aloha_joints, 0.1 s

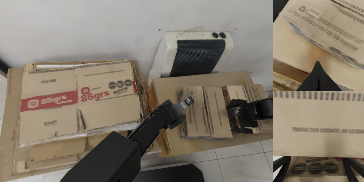R joints -39 38 57 -75 -38 51 57, 412 -201 85, 3 22 -97, 99 -12 0, 99. L joints 52 -31 -87 75 55 -14 -24, 466 60 97, 28 -59 -76, -91 -42 0, 0. Camera 315 322 733, 38 -15 -92, -12 -99 11
[0.899, -0.534, -1.526, 1.306, 0.952, -0.244, -0.426, 0.00, -0.676, 0.659, 0.998, -1.312, -0.659, 0.889, 0.994, 0.99]

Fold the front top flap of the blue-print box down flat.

[0.899, -0.534, -1.526, 1.306, 0.952, -0.244, -0.426, 0.00, -0.690, 0.620, 1.005, -1.304, -0.653, 0.891, 0.995, 1.00]
